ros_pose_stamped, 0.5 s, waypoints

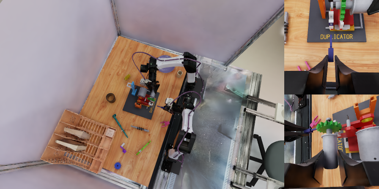R 269 -105 140, -22 85 -48, 88 -4 -47, 32. L 151 -21 113, 88 2 -48, 2 -100 -1, 12. Camera 214 303 1349, 10 -28 -95, -94 -34 0
right_pose: {position: {x: 0.2690, y: -0.1046, z: 0.1399}, orientation: {x: -0.695, y: -0.506, z: -0.186, w: 0.476}}
right_gripper: {position: 0.0318}
left_pose: {position: {x: 0.1505, y: -0.0209, z: 0.1129}, orientation: {x: -0.861, y: -0.006, z: -0.509, w: 0.009}}
left_gripper: {position: 0.0117}

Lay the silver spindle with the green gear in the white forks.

right_pose: {position: {x: 0.2632, y: -0.1012, z: 0.1440}, orientation: {x: -0.689, y: -0.502, z: -0.184, w: 0.489}}
right_gripper: {position: 0.0000}
left_pose: {position: {x: 0.1505, y: -0.0208, z: 0.1129}, orientation: {x: -0.861, y: -0.006, z: -0.509, w: 0.009}}
left_gripper: {position: 0.0000}
